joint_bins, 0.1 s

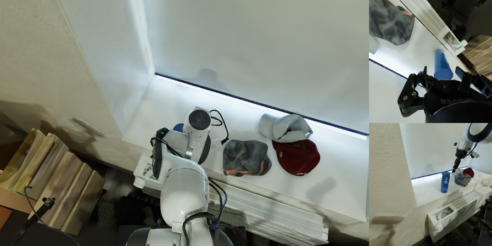R joints -13 -9 9 -146 12 151 -37, 503 -24 228, 23 6 -97, -39 92 -4, 88. Camera 35 1 1278, 46 0 -89, 2 -100 1

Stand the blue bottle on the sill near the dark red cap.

128 127 129 128 128 129 132 254
